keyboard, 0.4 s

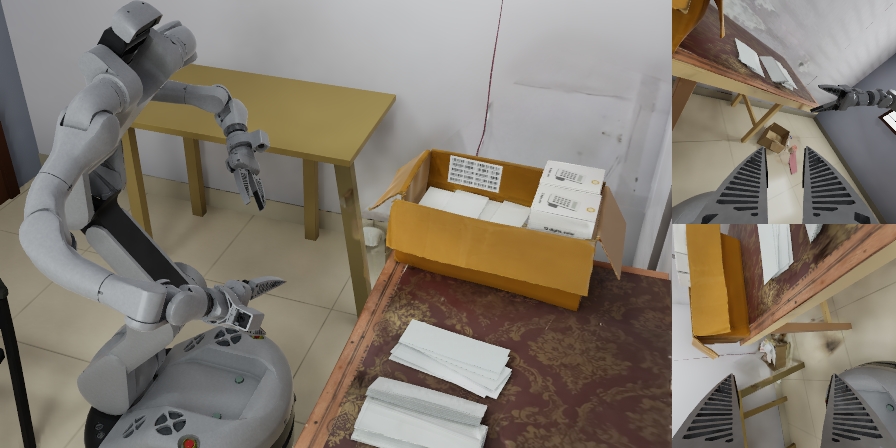R -152 1160 1355, 51 58 64, -36 82 -45, 119. L -229 1146 1782, 26 37 -89, -60 -66 -45, 49. Base. Camera 1301, 0 56 83, 100 0 0

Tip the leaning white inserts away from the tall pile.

R> x1 B 16 -12 0.4
